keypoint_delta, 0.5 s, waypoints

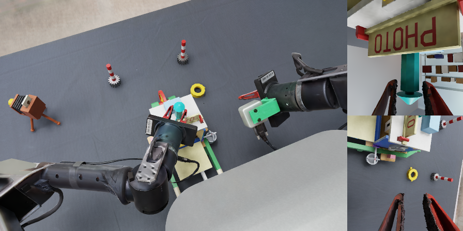R 171 505 259, -50 81 31, -41 -54 73, 17. L 11 534 250, 21 49 84, -97 -3 26, 26. Camera 783, 0 91 41, 100 0 0

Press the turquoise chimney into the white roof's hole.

R500500500502503497498498503 L502502498524502493475500507
